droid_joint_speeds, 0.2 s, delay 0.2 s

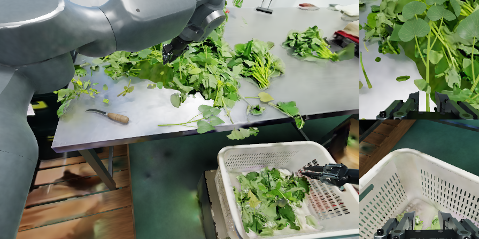R joints -150 10 84 82 59 2 -49, 334 -516 -69, 46 46 -76, 60 -79 -11, 34. L joints 140 87 -115 -55 -157 5 -88, 700 23 164, 45 27 -85, 52 -85 0, 25. Camera 105 41 556, 62 -10 -78, -7 -100 7

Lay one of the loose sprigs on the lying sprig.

[0.00, 0.00, 0.00, 0.00, 0.00, 0.00, 0.00, 0.65, 0.00, 0.00, 0.00, 0.00, 0.00, 0.00, 0.00, 0.87]
